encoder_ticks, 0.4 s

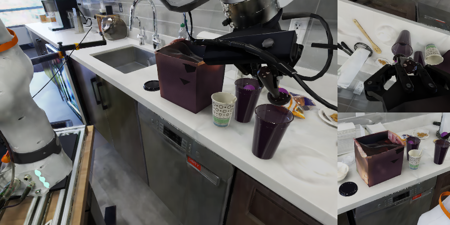R joints 8 -4 -28 -124 26 144 -80, 604 -176 274, 48 12 -87, -60 77 -23, 27. Camera 300 -537 478, 16 82 -55, 97 -22 -4
2140,2004,1731,640,2347,3686,1137,27

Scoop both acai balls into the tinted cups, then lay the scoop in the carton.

2150,2013,1722,651,2348,3673,1136,0
